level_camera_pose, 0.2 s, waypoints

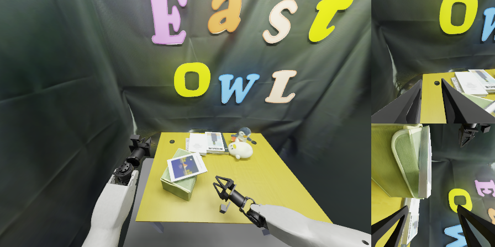R 175 627 266, -72 1 69, -1 -100 0, 89. L -226 450 424, 11 8 99, 99 0 -11, 35. Base. Camera 845, 0 61 79, 100 0 0
R544657316428501569499400500089 L444612356511508599599500489035 B500500500

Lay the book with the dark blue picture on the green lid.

done
